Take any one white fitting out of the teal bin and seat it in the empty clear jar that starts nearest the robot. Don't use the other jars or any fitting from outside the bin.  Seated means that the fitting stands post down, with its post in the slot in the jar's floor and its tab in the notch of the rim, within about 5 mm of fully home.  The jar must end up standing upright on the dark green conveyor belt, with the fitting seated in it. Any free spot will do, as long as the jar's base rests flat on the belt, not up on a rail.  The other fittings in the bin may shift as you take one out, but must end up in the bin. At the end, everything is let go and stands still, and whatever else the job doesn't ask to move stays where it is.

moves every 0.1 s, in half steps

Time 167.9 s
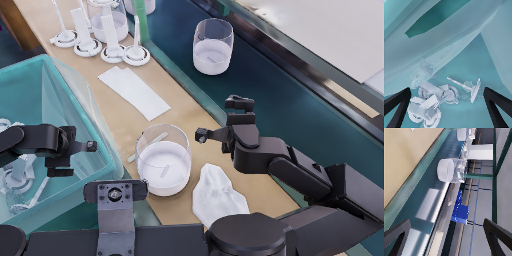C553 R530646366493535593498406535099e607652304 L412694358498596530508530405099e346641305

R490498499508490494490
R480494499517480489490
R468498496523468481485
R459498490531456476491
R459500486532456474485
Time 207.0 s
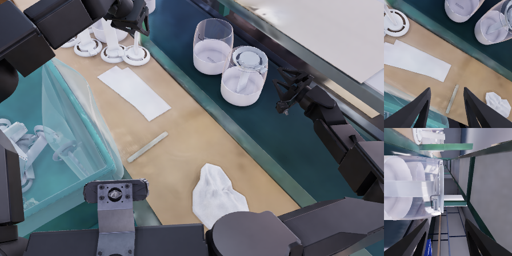C553 R571654413436495577502400495049e610631304 L468623417531590529590481461044e404586342

R507514490
R507516490
R507516490
R507516490
R506510494
R504504496
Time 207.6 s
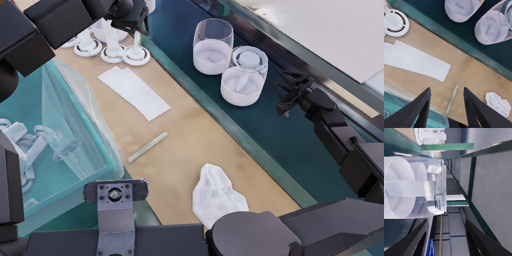C553 R572656412436496577502400497049e611631304 L468623417531590529590481461044e404586342

hold
hold
hold
hold
hold
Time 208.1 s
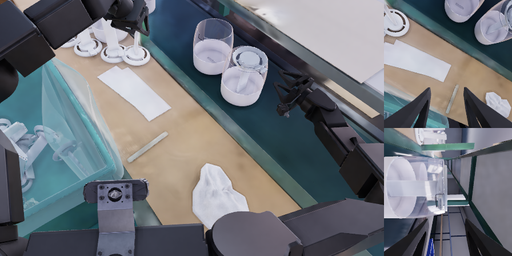C553 R572656412436496577502400497049e611631303 L468623417531590529590481461044e404586342

hold
hold
hold
hold
hold
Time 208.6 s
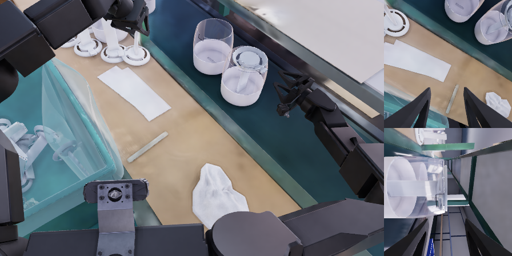C553 R572656412436496577502400497049e611631303 L468623417531590529590481461044e404586342

hold
hold
hold
hold
hold
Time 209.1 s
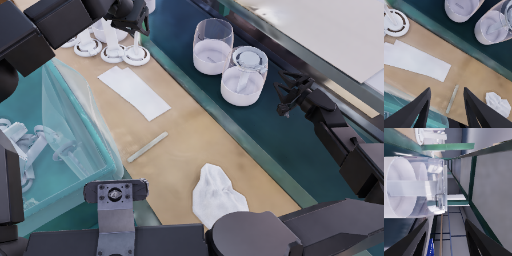C553 R572656412436496577502400497049e611631303 L468623417531590529590481461044e404586342

done
